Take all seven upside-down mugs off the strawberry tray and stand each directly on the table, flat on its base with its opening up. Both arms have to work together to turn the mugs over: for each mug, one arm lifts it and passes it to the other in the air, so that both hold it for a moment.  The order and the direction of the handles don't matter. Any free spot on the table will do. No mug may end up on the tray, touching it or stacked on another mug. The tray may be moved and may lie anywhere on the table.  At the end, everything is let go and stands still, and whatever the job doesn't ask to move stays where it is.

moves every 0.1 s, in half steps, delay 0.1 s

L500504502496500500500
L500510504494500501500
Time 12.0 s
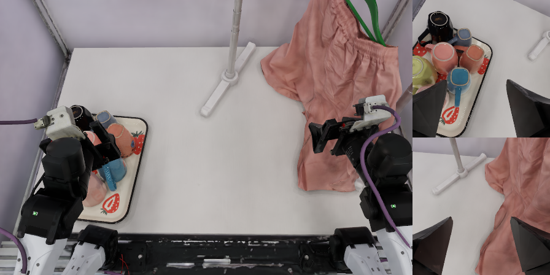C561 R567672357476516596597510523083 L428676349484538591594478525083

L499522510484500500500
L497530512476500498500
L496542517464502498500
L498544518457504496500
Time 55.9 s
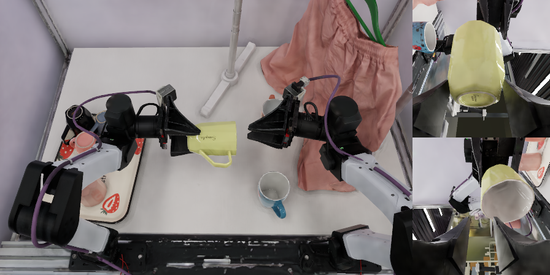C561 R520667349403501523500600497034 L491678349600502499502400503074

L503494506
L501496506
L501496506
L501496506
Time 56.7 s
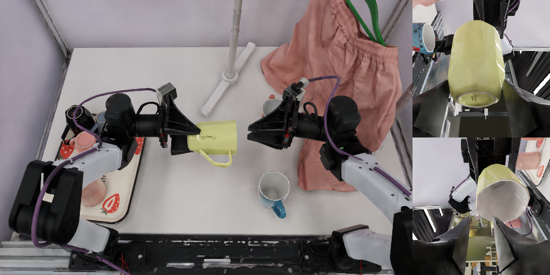C561 R520668349403502522501600496034 L492677350600501499501400501074

R500494502
R500494502
R484494504
R469492507
R446492507
R433496511
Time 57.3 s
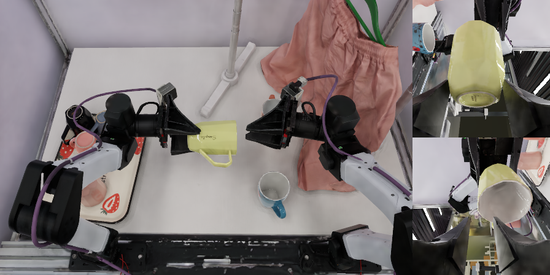C561 R517667348402501521500600497034 L492677350600501499501400501074

R439502514
R449502517500506502500
R466498517502508502500
R471494515504508504500
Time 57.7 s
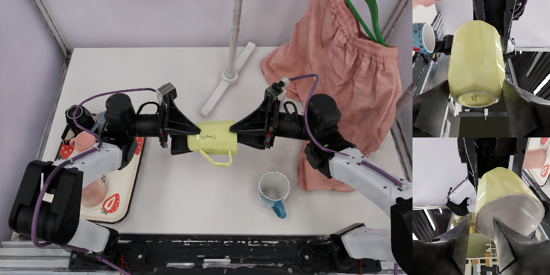C561 R509668349402503520502600495034 L492677350600501499501400501074

R479490512504506504500
R481490510504504504500
R485492510504504504466
R487492507504502504466
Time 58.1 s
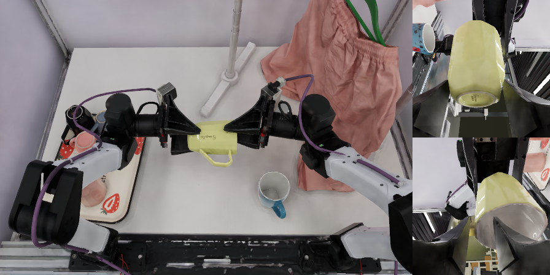C561 R506668350402503522502600495023 L492677350600501499501400501074

R491492507504502504478
R490498505502502502495
R490498505502502502494
R490498505502502502495
R492498505
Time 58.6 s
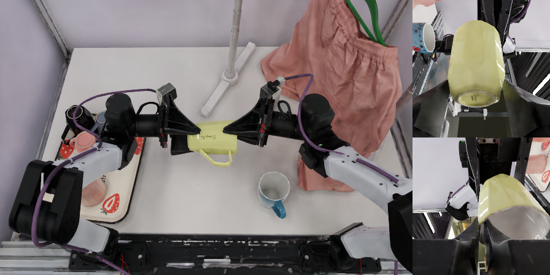C561 R506667350402502522501600496007 L492677350600502499502400502073

R492498505
R494498503
R494498503 L504498498
R496498500 L502498498502502500514
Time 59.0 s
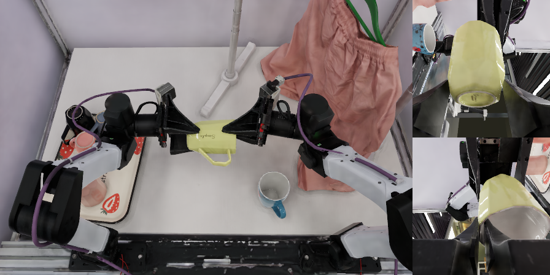C561 R506667350403501522500600496007 L491677350600502500502400502073

R496498500 L502498496502502500510
R506498499 L490498497502502500510
R520494498 L476500498
R548496501 L456506506504500504500
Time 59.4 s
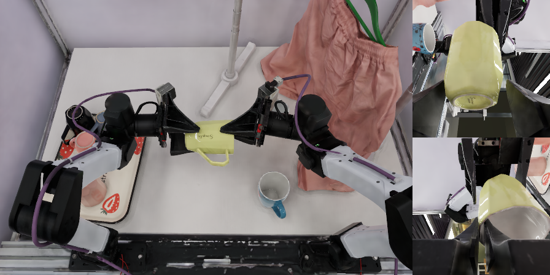C561 R505668351403502523501600496007 L491677350600502500502400502083

R573500503502500498494 L441514514505498506500
R590514511499504490494 L446526521507498509500
R591528509498506484494 L462534518509500513500
R578534500496502482495 L477540512509502513500
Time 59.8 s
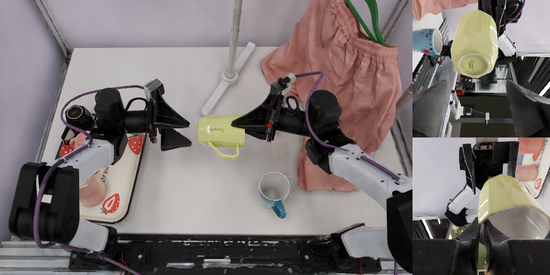C561 R515670357405506530505600496007 L484679356600505506505400499083

R568550501491502475495 L477552516508500517500
R561560506487504469495 L472566523506496523500
R545558506486506463495 L461574534505494532500
R531552507488506461495 L453580537508492537500
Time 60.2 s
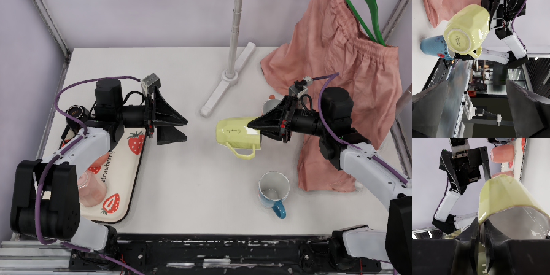C561 R523680360409522536520597488007 L482683362599514508514401491083

R519552508486506459495 L439582532509496545500
R517556508484506459495 L428582525507498550500
R512540499485502469495 L440568508502502540500
R514532497485502471495 L434560501500506540494
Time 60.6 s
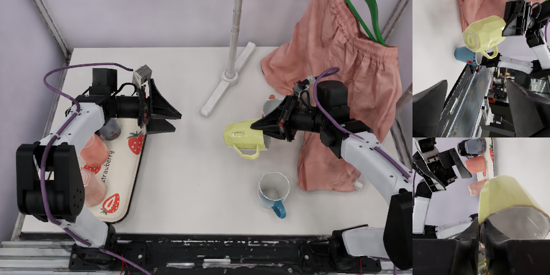C561 R525689364419544539539590481007 L473690372593533516536408483083

R516524498487504471495 L429554497500510542494
R512512499490502479495 L436542500500510536495
R514512499490502477495 L424540502500512538500
R516514498487504475495 L419540496498514540500
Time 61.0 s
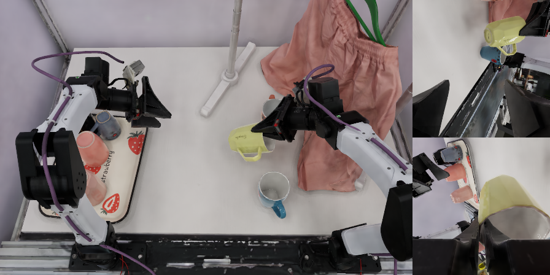C561 R527694365428558538553581475007 L464695376585550516552418478077

R514508499488504479495 L431534493495512535500
R514508499487504475495 L423532494496514537494
R516510496485506473495 L419530490496518541494
R514504495486504479495 L433524491493516533500
